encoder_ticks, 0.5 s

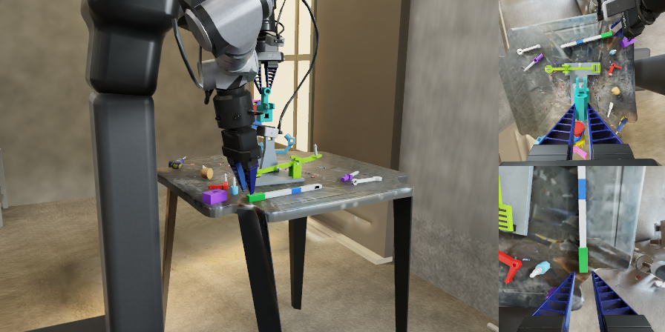R joints -23 -61 68 -127 -21 69 -21, 198 -211 33, 24 4 -97, 16 -99 0, 32. L joints -76 41 -57 -103 80 86 106, 342 2 253, -1 -26 -97, -100 5 0, 21. Camera -218 -1180 325, 39 90 -22, 92 -40 0
1787,1358,2819,604,1811,2834,1806,32,1181,2512,1402,878,2961,3021,3254,21

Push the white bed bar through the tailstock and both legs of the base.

1787,1380,2825,651,1817,2810,1795,33,1181,2512,1402,878,2961,3021,3254,0
